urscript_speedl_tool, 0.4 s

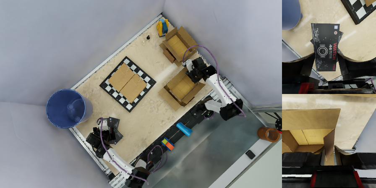R 380 1220 242, -11 98 15, 72 -2 69, 33. L -233 1231 -135, -4 87 49, 99 -1 11, 80. Camera 1353, 0 99 11, 100 0 0

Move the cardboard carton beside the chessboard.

speedl(in_tool([-0.019, -0.004, 0.036, 0.00, -0.04, 0.01]), a=5) # right
rq_move(119) # right
speedl(in_tool([0.000, 0.000, 0.000, 0.00, 0.00, 0.00]), a=5) # left
rq_move(49) # left
